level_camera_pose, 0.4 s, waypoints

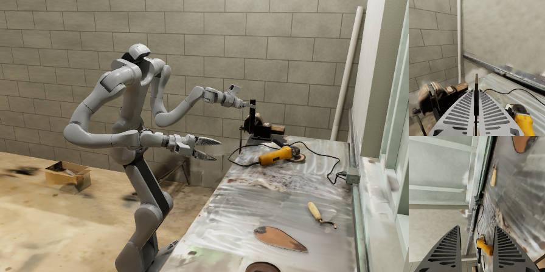R 57 658 1591, 95 26 17, -25 96 -9, 73. L 304 598 2183, 82 33 47, 51 -2 -86, 6. Camera 911, 0 34 94, 100 0 0
R514664648595526517475596491073 L576650796582533547551498414006

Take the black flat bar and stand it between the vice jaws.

R514664648595526517475596491075 L577651815567539563569499428000
